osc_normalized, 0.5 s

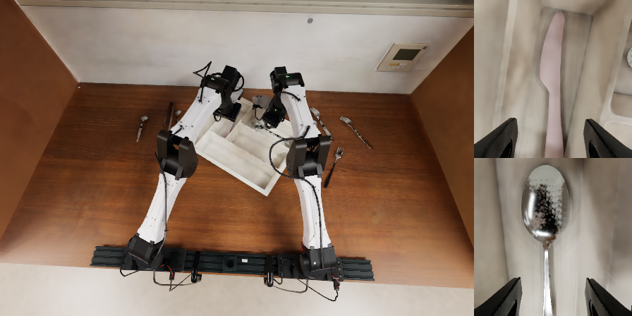R 523 -131 65, 10 11 -99, 85 -52 2, 44. L 540 38 76, 29 -10 -95, -37 -93 -1, 47. Camera -29 -22 819, 45 2 -89, 5 -100 0

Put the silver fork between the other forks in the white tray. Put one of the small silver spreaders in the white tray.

[0.013, -0.349, 0.084, 0.017, -0.043, -0.120, 0.05, -0.024, 0.351, 0.081, 0.028, 0.063, 0.086, -0.02]
